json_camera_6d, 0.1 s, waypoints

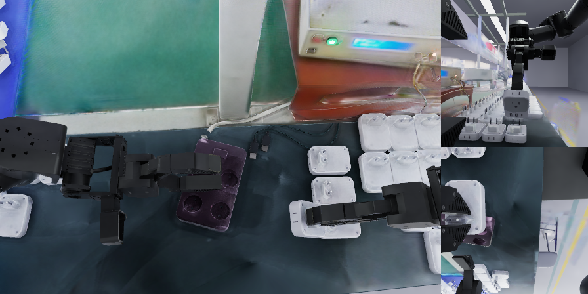R 163 119 606, -74 23 63, -67 -23 -70, 14. L 14 44 598, 100 -3 1, 0 33 94, 102. Camera 757, 0 -32 -95
{"right": {"position": [0.163, 0.119, 0.606], "rotation": [0.014, 0.945, -0.326, -0.672, -0.233, -0.703], "gripper": 0.014}, "left": {"position": [0.014, 0.044, 0.598], "rotation": [0.033, 0.943, -0.330, 0.000, 0.330, 0.944], "gripper": 0.102}}

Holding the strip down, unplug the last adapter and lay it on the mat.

{"right": {"position": [0.170, 0.129, 0.607], "rotation": [0.016, 0.946, -0.325, -0.734, -0.210, -0.646], "gripper": 0.000}, "left": {"position": [0.014, 0.044, 0.598], "rotation": [0.032, 0.945, -0.325, -0.007, 0.325, 0.946], "gripper": 0.102}}
